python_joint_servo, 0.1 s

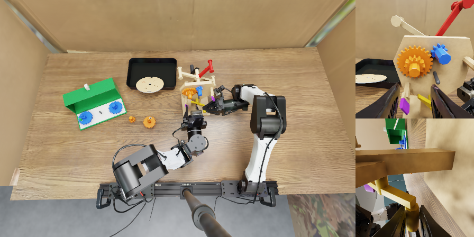R joints -2 134 84 -64 -76 -24, 367 -95 64, -7 97 -23, 1 -23 -97, 15. L joints -61 107 40 68 -65 0, 325 -20 185, 100 7 0, 7 -100 2, 36. Camera 33 34 893, 33 1 -94, -1 -100 -1
right.servo_j([-0.026, 2.341, 1.466, -1.110, -1.329, -0.414])
right.gripper.move(0.015)
left.servo_j([-1.064, 1.860, 0.698, 1.186, -1.129, -0.004])
left.gripper.move(0.036)

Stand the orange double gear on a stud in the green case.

right.gripper.move(0.000)
left.servo_j([-1.047, 1.876, 0.716, 1.191, -1.119, -0.037])
left.gripper.move(0.038)
